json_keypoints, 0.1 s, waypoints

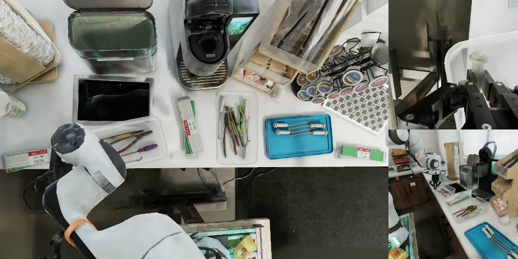R 381 388 42, -24 0 -97, 97 -2 -24, 14. Camera 447 205 891, 6 -16 -98, -2 -99 16
{"arm": {"points": [410.7, 387.7, 158.0, 364.8, 388.1, 45.8, 397.9, 387.4, 37.5]}}

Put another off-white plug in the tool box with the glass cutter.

{"arm": {"points": [412.4, 389.6, 158.9, 374.6, 390.1, 44.5, 394.4, 389.7, 39.8]}}
